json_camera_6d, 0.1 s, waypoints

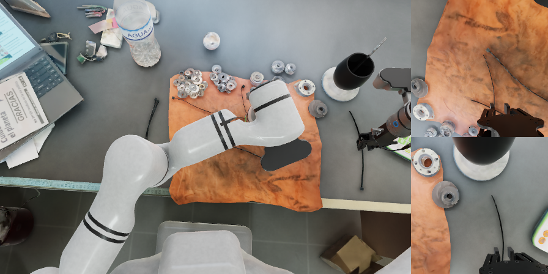R 427 25 733, 2 36 93, 100 2 -3, 22. L 121 -33 733, 7 2 100, -92 38 5, 25. Camera 739, 1 -26 -96
{"right": {"position": [0.427, 0.025, 0.733], "rotation": [0.024, -0.932, 0.361, 1.000, 0.016, -0.026], "gripper": 0.022}, "left": {"position": [0.121, -0.033, 0.733], "rotation": [0.382, 0.923, -0.044, -0.922, 0.384, 0.053], "gripper": 0.025}}

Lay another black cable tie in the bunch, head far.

{"right": {"position": [0.427, 0.025, 0.733], "rotation": [0.029, -0.932, 0.362, 1.000, 0.025, -0.016], "gripper": 0.022}, "left": {"position": [0.133, -0.034, 0.739], "rotation": [0.382, 0.923, -0.042, -0.922, 0.384, 0.056], "gripper": 0.026}}
